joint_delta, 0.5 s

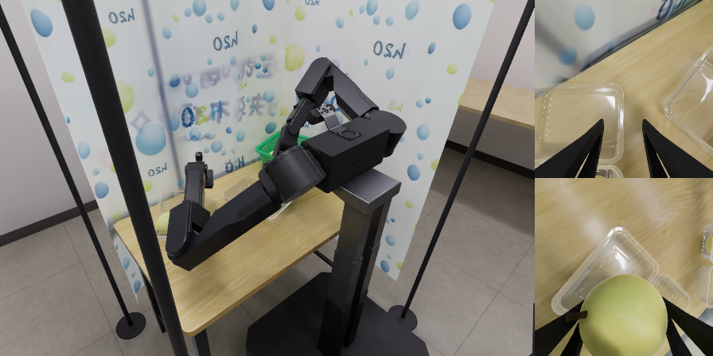R joints 75 166 -50 -116 -40 20 17, 287 15 121, -6 42 -90, 53 78 33, 77. L joints 34 -44 -36 101 54 1 -68, 484 225 110, 48 -32 -82, -56 -83 -1, 45. Camera -484 703 864, 63 -53 -56, -65 -76 0

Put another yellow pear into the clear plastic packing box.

R539532488526577487454493 L501500499500501500500499
